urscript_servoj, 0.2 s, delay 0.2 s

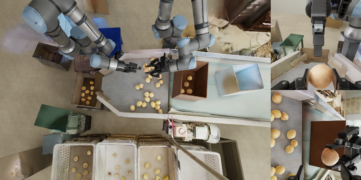R joints -39 -97 -137 21 117 -107, 347 24 728, 12 87 -49, 7 48 87, 66. L joints -79 -82 -128 -90 33 125, 352 88 721, -11 -88 -47, -99 13 0, 44. Camera 687 -26 1725, -19 2 -98, 11 99 -1
servoj([-0.6836, -1.6943, -2.3932, 0.3686, 2.0403, -1.8624]) # right
rq_move(62) # right
servoj([-1.3844, -1.4233, -2.2401, -1.5795, 0.5783, 2.1754]) # left
rq_move(126) # left

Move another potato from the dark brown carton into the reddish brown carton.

servoj([-0.9633, -1.5081, -2.5291, -0.0349, 2.1367, -2.1871]) # right
rq_move(64) # right
servoj([-1.1031, -1.4060, -2.0275, -1.9353, 0.8327, 2.4031]) # left
rq_move(243) # left
